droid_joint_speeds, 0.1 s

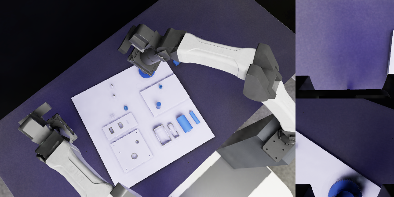R joints 21 140 124 -46 0 0, 514 -57 42, 43 16 -89, 35 -94 0, 30. L joints 9 132 109 -39 5 10, 513 324 35, 46 -2 -89, -4 -100 0, 36. Camera 236 198 880, 22 -20 -95, -68 -73 0

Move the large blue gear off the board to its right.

[-0.06, -0.10, 0.12, -0.15, 0.05, 0.09, 1.00, -0.35, -0.24, -0.09, -0.28, -0.09, -0.07, 0.43]
